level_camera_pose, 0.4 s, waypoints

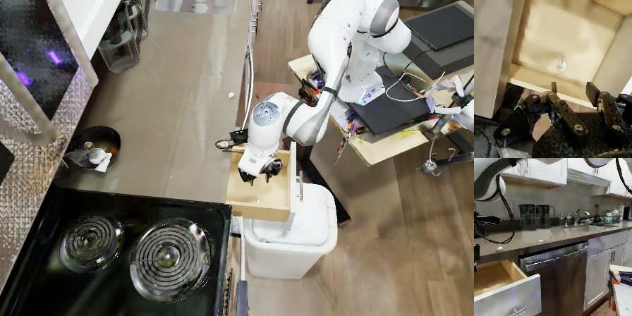R 74 1000 564, 0 100 0, 97 0 23, 49. Camera 1001, 0 84 55, 100 0 0
R518750391500600500597500523049

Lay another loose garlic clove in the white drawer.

R503732412500600500575500566060
